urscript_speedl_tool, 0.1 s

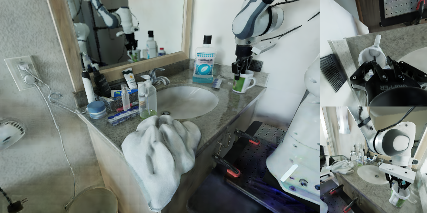R 413 290 811, 11 99 8, -80 13 -58, 44. Camera 380, -1 50 87, 100 1 0

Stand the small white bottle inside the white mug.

speedl(in_tool([0.000, 0.000, 0.000, 0.00, 0.00, 0.00]), a=5)
rq_move(128)
